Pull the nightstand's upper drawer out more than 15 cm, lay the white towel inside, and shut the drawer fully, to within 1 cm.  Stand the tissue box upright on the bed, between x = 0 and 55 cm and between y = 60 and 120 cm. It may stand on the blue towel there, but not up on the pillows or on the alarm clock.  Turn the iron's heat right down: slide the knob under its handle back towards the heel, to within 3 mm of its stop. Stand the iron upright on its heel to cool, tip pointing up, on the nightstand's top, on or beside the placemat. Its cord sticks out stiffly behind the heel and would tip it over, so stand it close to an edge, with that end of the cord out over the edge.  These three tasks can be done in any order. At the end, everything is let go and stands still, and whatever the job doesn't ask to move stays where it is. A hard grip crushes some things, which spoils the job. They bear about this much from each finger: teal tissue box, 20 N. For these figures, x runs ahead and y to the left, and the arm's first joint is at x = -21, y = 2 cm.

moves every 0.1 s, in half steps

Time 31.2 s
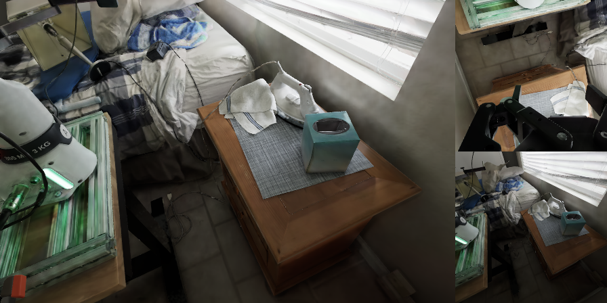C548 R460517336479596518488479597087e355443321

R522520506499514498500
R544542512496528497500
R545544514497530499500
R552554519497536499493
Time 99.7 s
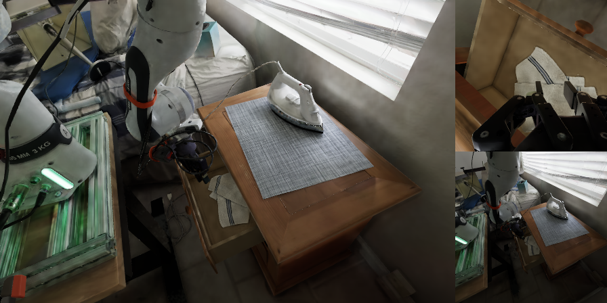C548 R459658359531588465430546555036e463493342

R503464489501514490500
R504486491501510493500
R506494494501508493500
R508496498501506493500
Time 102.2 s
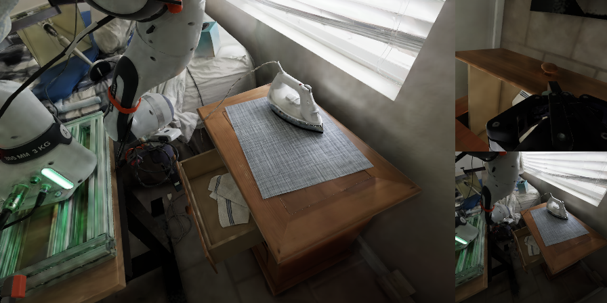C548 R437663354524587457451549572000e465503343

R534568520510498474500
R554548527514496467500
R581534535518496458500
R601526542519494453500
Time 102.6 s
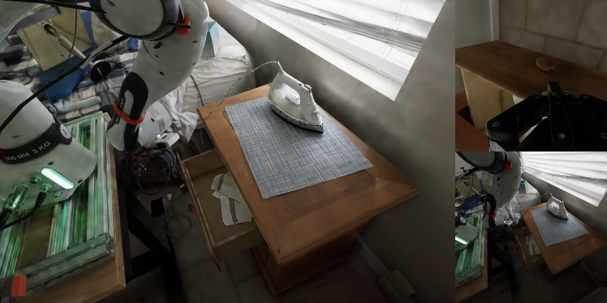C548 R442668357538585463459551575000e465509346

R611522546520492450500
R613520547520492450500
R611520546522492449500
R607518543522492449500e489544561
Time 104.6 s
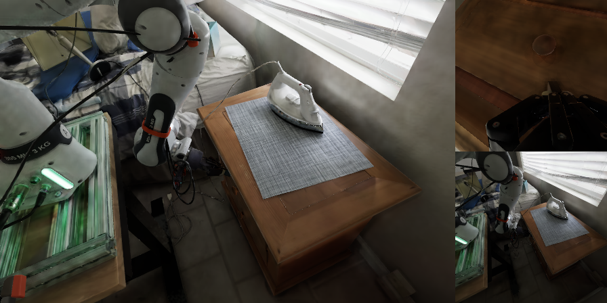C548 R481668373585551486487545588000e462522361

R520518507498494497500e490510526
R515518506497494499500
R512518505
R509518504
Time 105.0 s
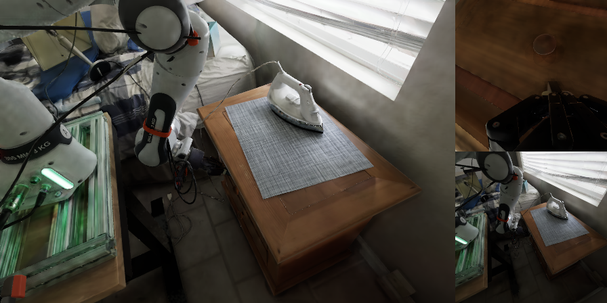C548 R482668373586550487487546588000e462522363

R509518504
R509518504
R509514504
R509510504
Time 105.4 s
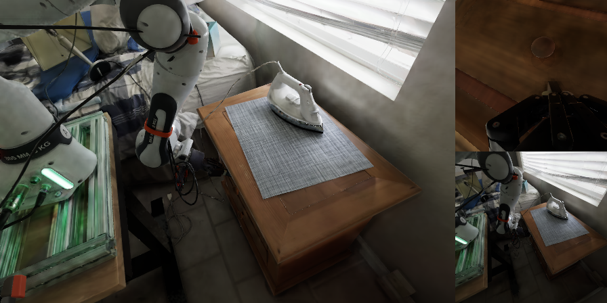C548 R482670373586550488485547587000e461523364

R509506504
R510504501
R510502501
R510500501
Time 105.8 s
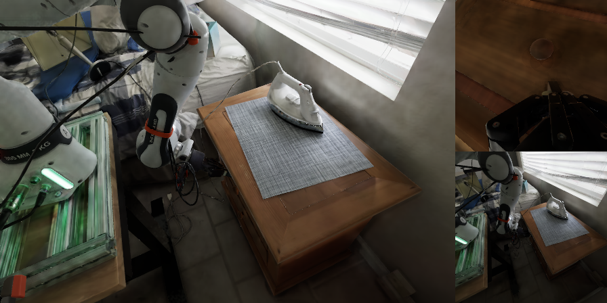C548 R482671373585551488485546587000e461523365

R510498501
R508498502
R508498502
R508498502
R508498502
R508498502
R484484493492504511500
R460472481486508524500
R457470481486508524500
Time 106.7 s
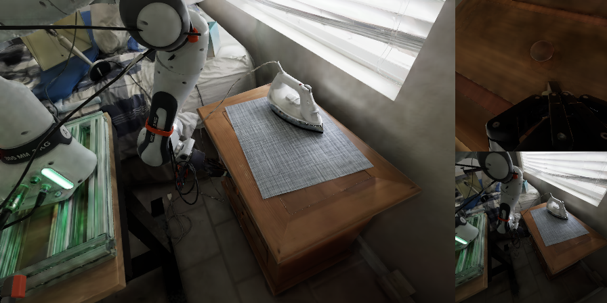C548 R482671373584553486485547587000e461523365

R431452472481508536500
R411442460479510544500
R404422451477512552500
R409404448478512554500
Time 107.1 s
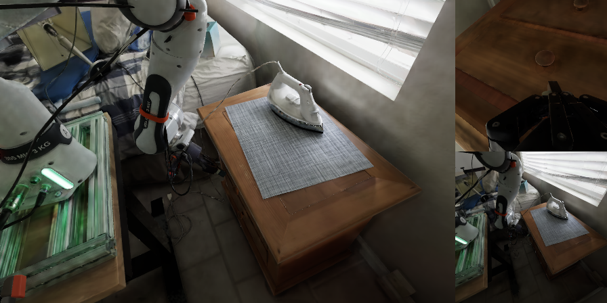C548 R474666371571566476482550584000e461511362

R428378449480510555500
R439362449485510554500
R459340452489508554500
R465370458493504541500
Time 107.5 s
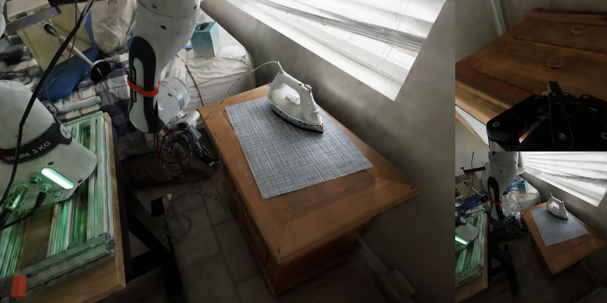C548 R471654369553579468476550584000e461493353

R473362456495502540500
R470356455496502541500
R471340457495504549500
R480324456496504550500
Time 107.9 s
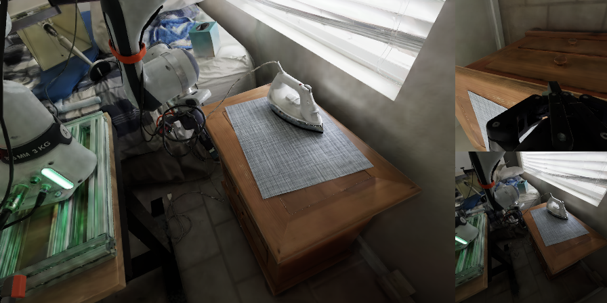C548 R473633367531589467471542586000e451470342

R478364457497500536500
R476364454496500534500
R458412455494498526500
R451446461494496522500
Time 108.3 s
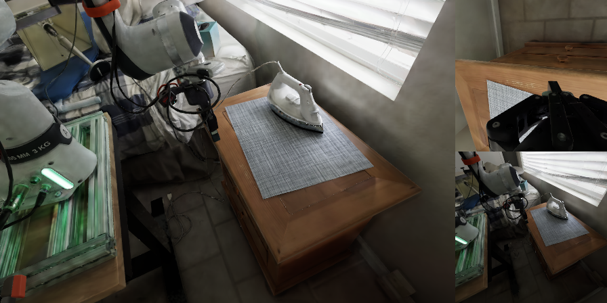C548 R477615366519593468468537587000e437455337

R449474462493494513500
R445494464495494512500
R448502465494496510500
R454502466494496510500
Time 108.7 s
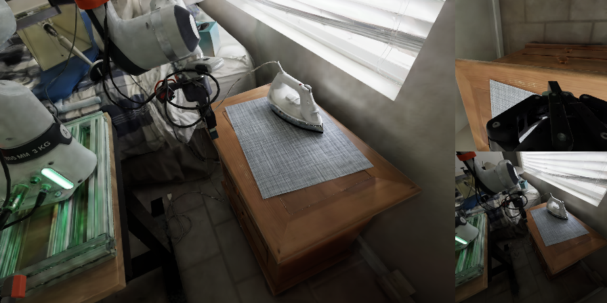C548 R475613365518593468467536587000e434453337

R456500467494496510500
R463498470495498507500
R477496479496498505500
R489494488
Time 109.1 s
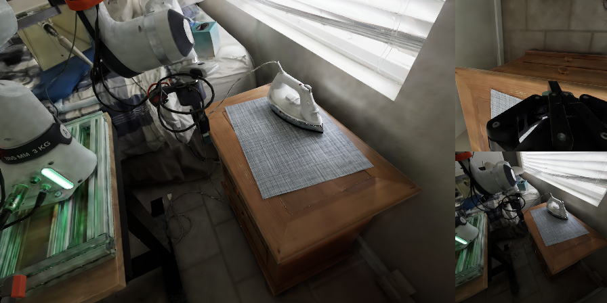C548 R470614361514593467464536586000e433452336

R498494497
R503496501
R504500503
R503502501
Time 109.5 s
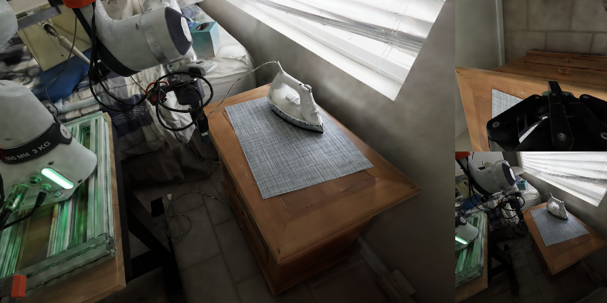C548 R470613361515593466464537585000e432451336

R503504501
R503504501
R503504501
R503504501
R503504501
R503504501
R503504501
R502504503
R502504503
R499504503
R499504503
hold
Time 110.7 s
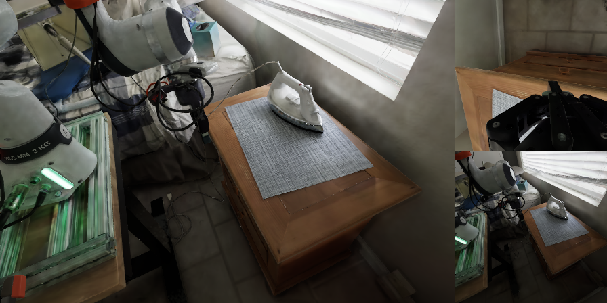C548 R470613361514593466464537585000e432451336

hold
R500502504e501502502
R500504516505500504500e505504504
R500510537512500509500e510508506
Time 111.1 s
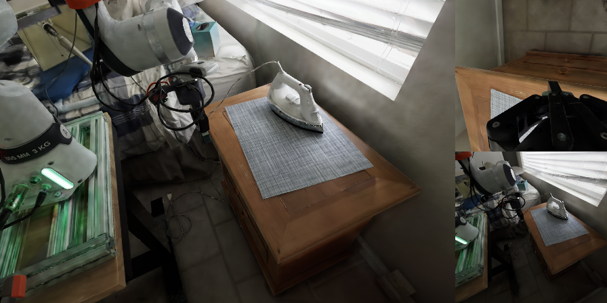C548 R470614362514593466463536586000e433452337

R504514560520500516500e517512509
R510520584531498519500e523518512
R522522605539496520500e529524516
R538522616546496516500e536530519
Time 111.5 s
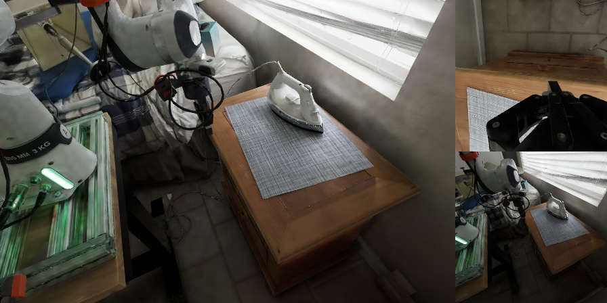C548 R471616374505598479461522590000e436454339

R557520626550494511500e541536523
R580516627553494505500e543540528
R605510622553494496500e544544533
R630504608549494486500e542546538
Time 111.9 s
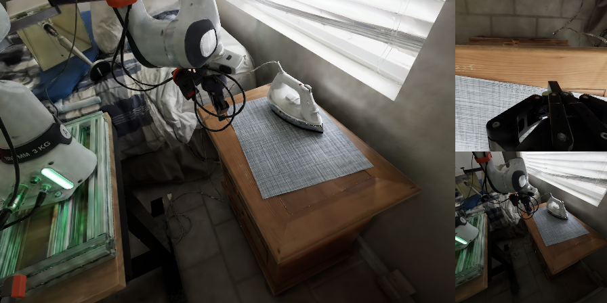C548 R482617393502600504460497592000e441459343

R650500592545494475500e540548542
R665494573539494464500e537550546
R674488552531496457500e534550548
R674480528524496452500e529548548
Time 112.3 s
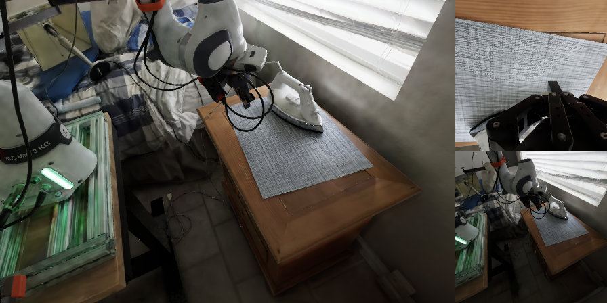C548 R501617403515597522458486590000e445465349

R671474510515496448500e525546545
R660468495510498448500e520542544
R643466486504498450500e515538540
R622464480500498454500e511532533
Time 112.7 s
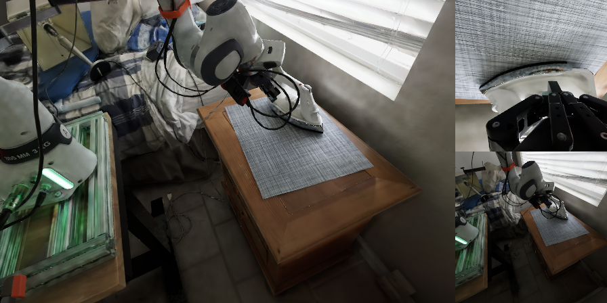C548 R524613404536589527455491589000e448471356

R597468477497498463500e509526525
R570474481498498471500e507518517
R547480485498498480500e505510509
R530484488499500487500
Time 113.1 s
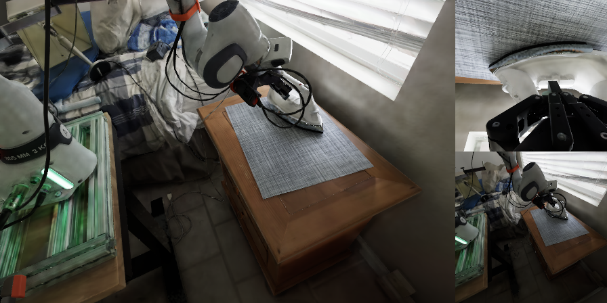C548 R534611403547584527454498589000e449474359

R521486488499500489500
R519484489500500491500
R517484490500500491500
R519484489500500491500
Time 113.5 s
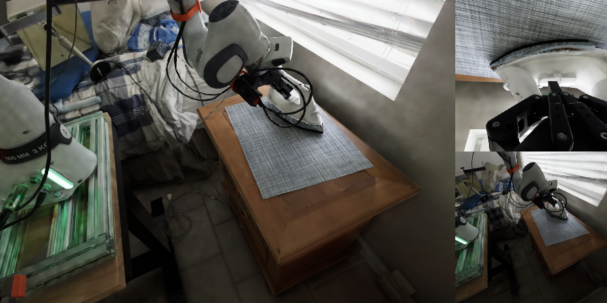C548 R535610403548584526454498589000e449474360

R515488489501500493500
R508492493
R503496496
hold
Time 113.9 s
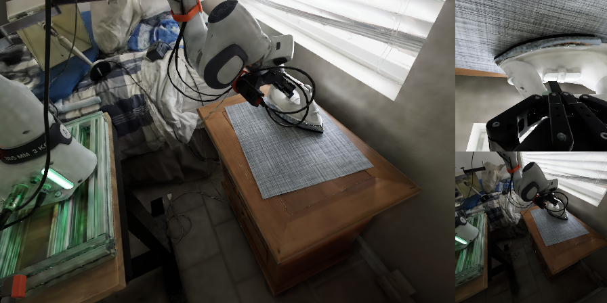C548 R537609402551582527454500589000e449474360

hold
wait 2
R508520507500498500500
R518534515
R520534516
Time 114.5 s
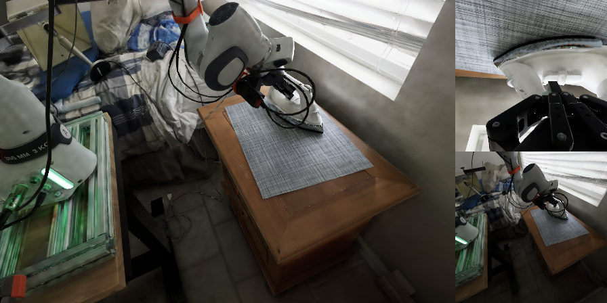C548 R537610402551582526454500589000e450475360

R528538521500496500500
R527538524
R526532522
R522530522
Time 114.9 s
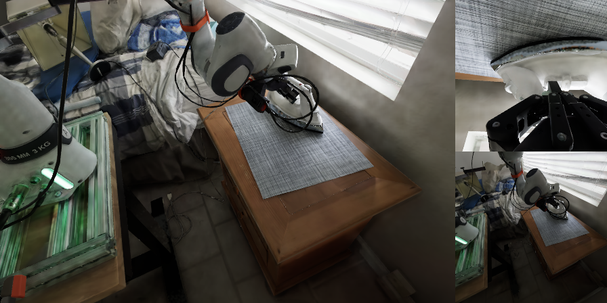C548 R540616403551582527453501588000e453481361

R519526521
R517522522
R513516520
R513514518
